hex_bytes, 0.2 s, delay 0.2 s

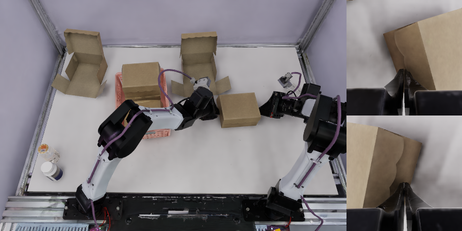R 327 924 557, -68 48 55, 71 63 33, 2. L 159 917 549, 58 55 59, 78 -58 -23, 1. Camera 956, -2 87 50, 100 2 0

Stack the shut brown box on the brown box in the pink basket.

8017FA8047F480B7EFFA580780480580980B7FDF7A
